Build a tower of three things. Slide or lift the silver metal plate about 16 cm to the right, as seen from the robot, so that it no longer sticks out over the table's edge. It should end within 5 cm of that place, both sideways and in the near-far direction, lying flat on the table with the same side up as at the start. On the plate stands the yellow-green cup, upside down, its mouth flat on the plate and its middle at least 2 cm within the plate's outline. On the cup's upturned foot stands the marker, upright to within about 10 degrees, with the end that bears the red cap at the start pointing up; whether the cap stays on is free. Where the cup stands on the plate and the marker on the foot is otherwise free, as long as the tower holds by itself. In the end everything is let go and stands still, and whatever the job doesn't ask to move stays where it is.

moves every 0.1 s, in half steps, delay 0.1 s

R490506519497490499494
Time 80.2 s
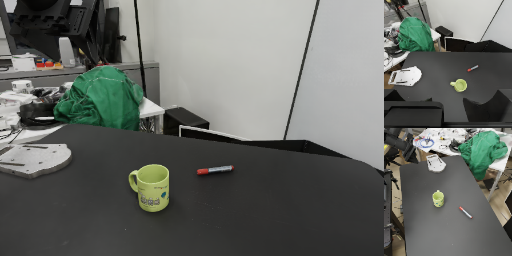C525 R450516355515565575598500481074

R479512536495482498494
R465526557494472497500
R451546570489462497500
R449556566486462496500
R447556562488462495500
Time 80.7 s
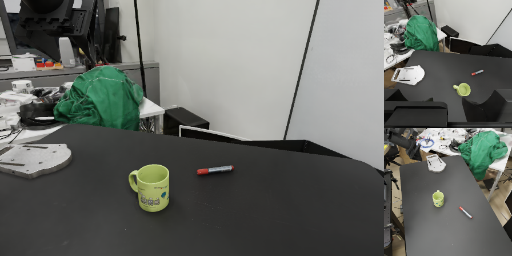C525 R446518363507566575600499492068

R445554562493460495500
R444552560495460496500
R440558557495460496500
R439562556494460497500
R434564554494460497500
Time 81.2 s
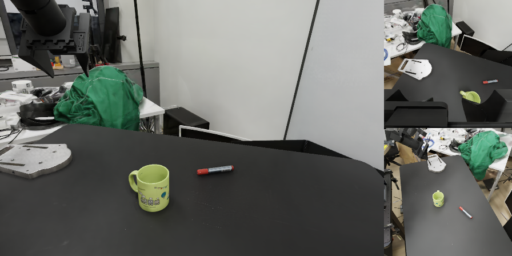C525 R436528373492570571599497514068

R433566552495460496500
R431568549495460496500
R431570544495460496500
R450552534496470497500
R450552529499470498500
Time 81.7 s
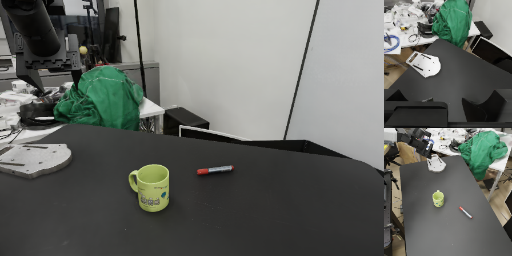C525 R424539382478572565593496536068

R445556529499468498500
R433566536496464497500
R444560526495470498500
R443564521495470498500
R442564520496468497500
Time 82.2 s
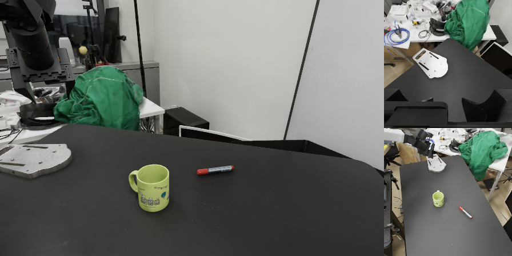C525 R414547387468573560586496551068

R433572527496464497500
R444564519497470499500
R443568513496468500500
R441568513497468499500
R431576519497464499500
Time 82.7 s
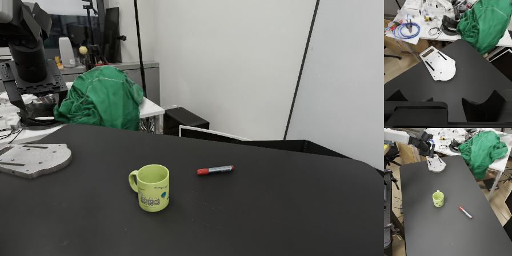C525 R404555391459574554576495564068

R442568511495470498500
R442570506495468498500
R441570509496468500500
R434578513496464500500
R445572503496470500500
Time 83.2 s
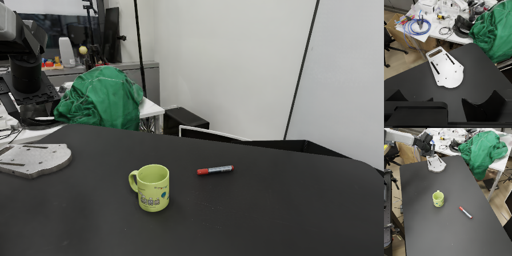C525 R393564395450573546564495577068

R444576496494468501500
R442578497496466500500
R433584507496464500500
R446576497493470499500
R445580491493468499500
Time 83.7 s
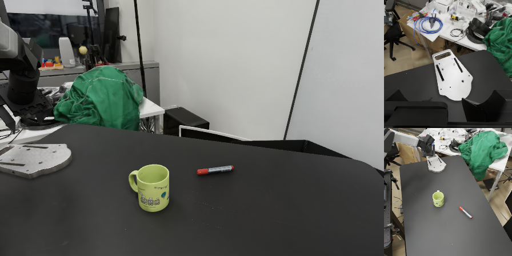C525 R382574399442573537549494587068

R445584486492466502500
R440594489492464502500
R454588477487472500500
R454592470486470499500
R456590469486470499500
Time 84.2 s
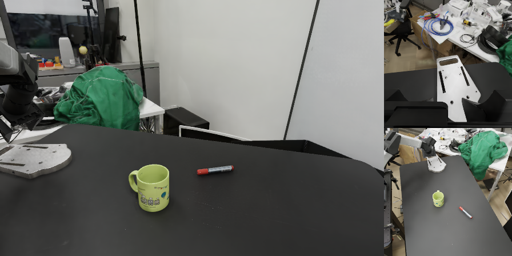C525 R371582403435570529534492594068

R455588476487468500500
R461588469486472499500
R474580460483478498500
R482576458483482498500
R485570460483484498500
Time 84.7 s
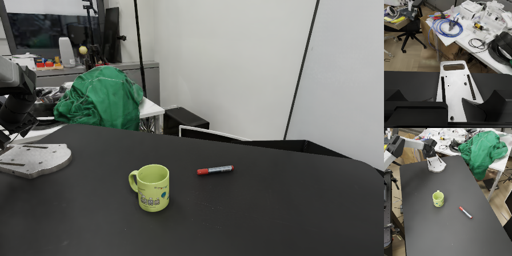C525 R363590405430568521521491597068

R488568465485484497500
R489568463483486498500
R490568460483486498500
R492570459482488496500
R490570460482488496500
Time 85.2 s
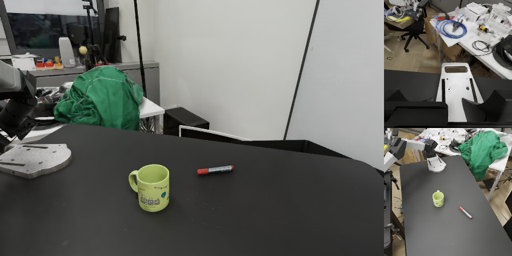C525 R361593406428567518515491598068

R492568459482488496500
R495562457482490496500
R500558457482492496500
R502554458484494495500
R501554461484494495500
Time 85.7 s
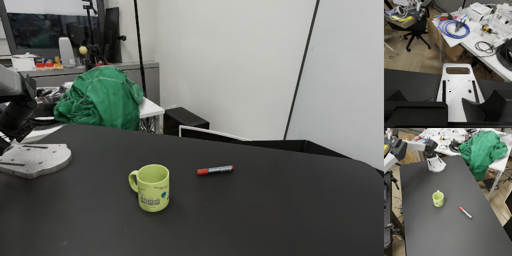C525 R359595406427566515512491599068

R503554460484496495500
R503554460484496495500
R502552462484496495500
R505544468486496494500
R506530477489498497500
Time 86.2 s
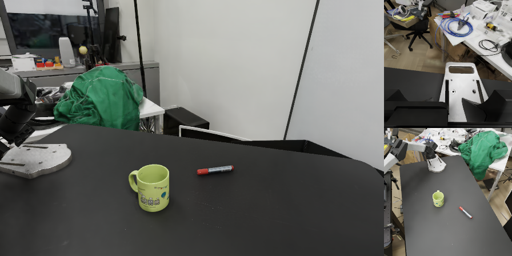C525 R359599403427568511511495599068

R504510491
R500490504
R500486509
R500488509
R500488509
R500488509
R500488509
R499488510
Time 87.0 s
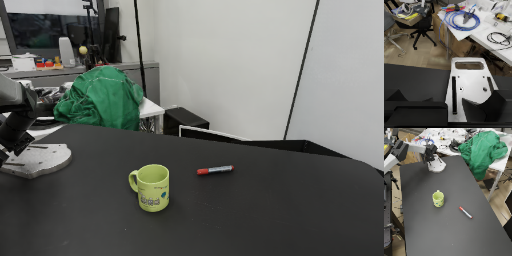C525 R359603399428569507510500600068

R499486510
R497486511
R496486509
R496486509
R498488508
R498488505
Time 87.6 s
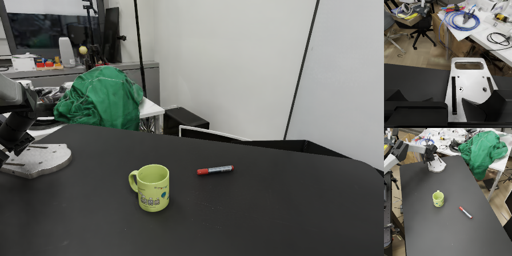C525 R359603399428569507510499600068

R498488505
R497488504
R499490503
R499492503
hold
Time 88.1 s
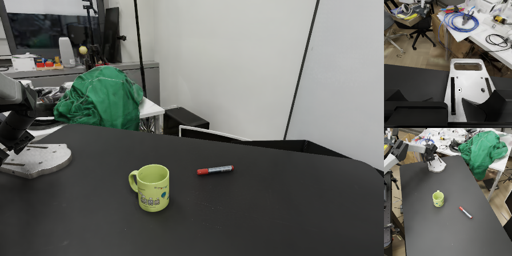C525 R359602400428569508510498600068

hold
hold
hold
R502512495497500499477
R502520492496500497477
R505532488494500497490
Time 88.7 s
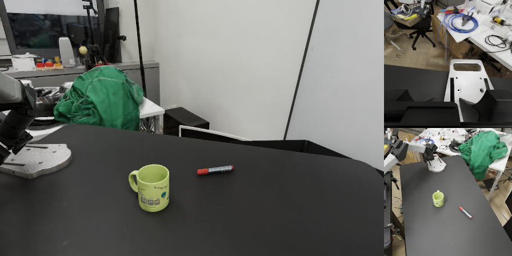C525 R359602400428569509510498600045

R506540486492500498510
R507544483491500496500
R507550480491500496500
R509554479488500495500
R510560476488500495500
R510562476488500495500
R511566474487500493500
R513570473486500494500
R513570473486500494500
R513570473486500494500
R510570472487500493500
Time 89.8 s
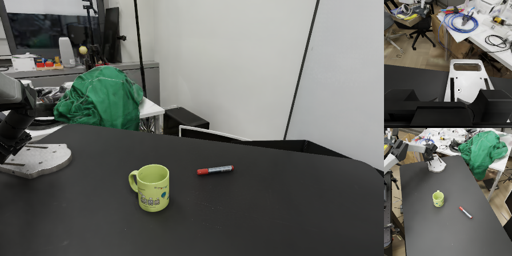C525 R359602400428569508510498600045

R510568472487500493500
R510560476488500495500
R509542484491500496500
R505518493
hold
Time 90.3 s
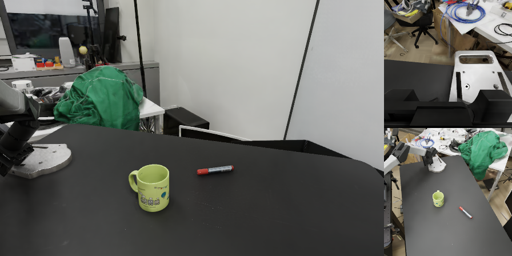C525 R360611397429571504510503599045

R498492501
R500494500
R500496500
hold
hold
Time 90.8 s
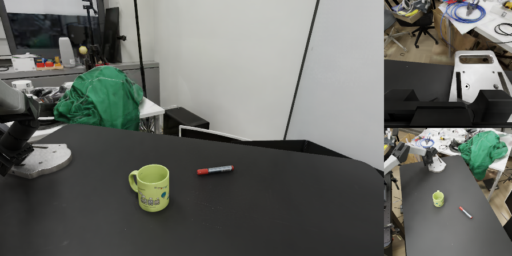C525 R360611397429571504510504599045

hold
R501498502500502500460
R501498502500502500460
R499498494496500502468
R496500488495500503482
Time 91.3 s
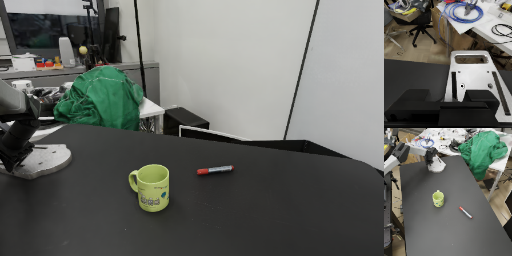C525 R361610399430571506510501599019

R496500488496500502482
R496500488496500502482
R518498499496502502490
R539496513496504502490
R566492508496508502490
R590490502496510502490
R602490500497512499490
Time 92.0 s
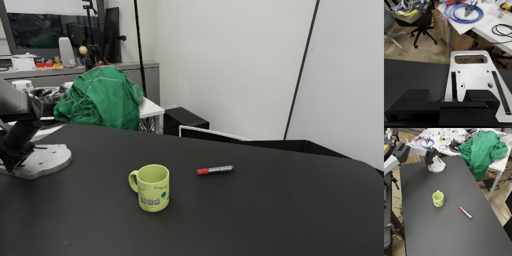C525 R362610398428569505510503600018

R618490504499516494490
R627490511501520490490
R631490516505522488490
R638490519507522487490
R642490523510524485490
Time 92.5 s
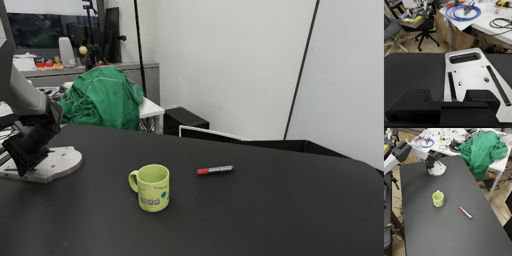C525 R376610393425566504513509599018

R642490528512524484490
R645490529514524483490
R649490531513524482490
R627490534515520481490
R614490534515518481490
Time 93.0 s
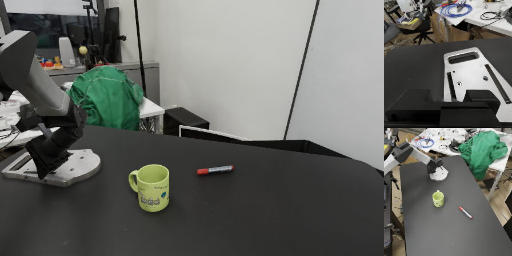C525 R393610390424564508521512597018

R606490532514518479490
R576490532514514479490
R553490535514512479490
R545490537514512479516
R545490537514512479516
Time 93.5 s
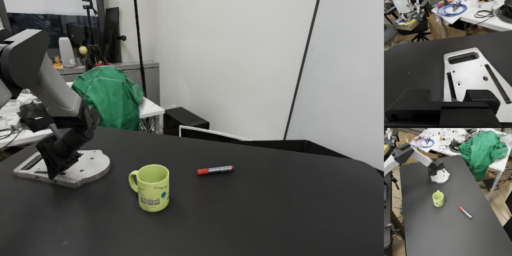C525 R399610390424564511524512596018

R547490536514512479515
R539484538516510483500
R535480540517508486500
R532482537516508487500
R526484536515506490500
